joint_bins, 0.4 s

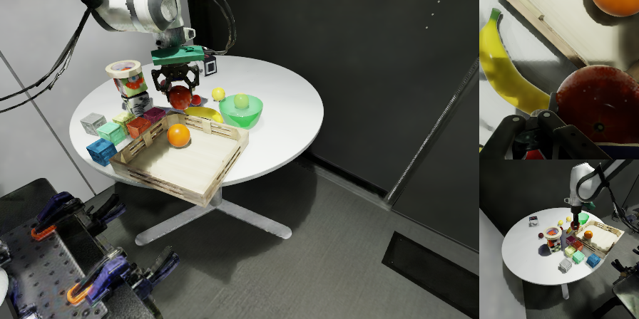R joints -1 39 21 -101 -18 135 -29, 623 198 105, -3 -1 -100, -85 53 2, 71. Camera 205 -412 490, 56 48 -68, 64 -77 -1

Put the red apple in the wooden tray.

110 114 127 103 130 141 113 88
